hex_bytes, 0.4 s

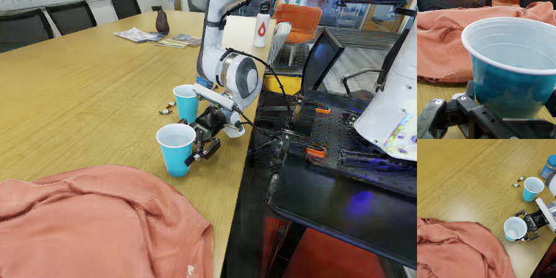R -68 398 449, -64 31 -70, -74 -2 67, 77. Camera 450, 2 60 80, 100 -4 0

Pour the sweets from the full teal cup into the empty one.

7FC80880180E7F37FD1FF
